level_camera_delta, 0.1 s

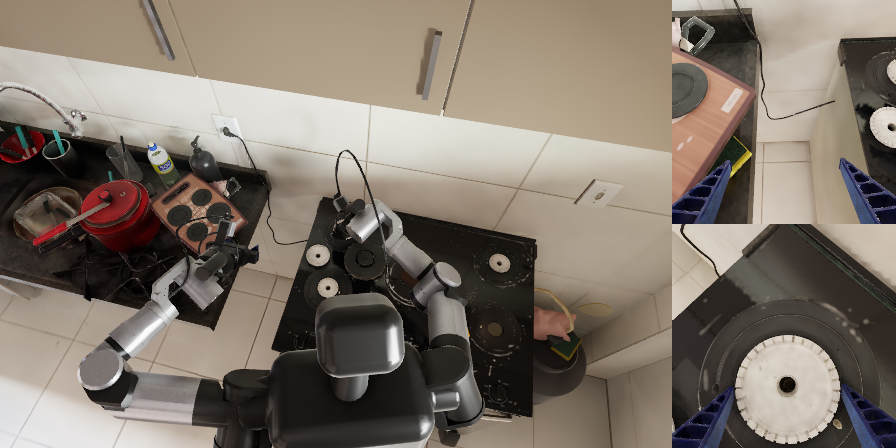R 8 1238 731, -27 85 46, 86 0 51, 84. L -302 1081 593, 19 63 76, 97 1 -25, 87. Camera 1251, -2 85 52, 100 2 0

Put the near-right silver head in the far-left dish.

R501493499500500500511 L500500500500500500499
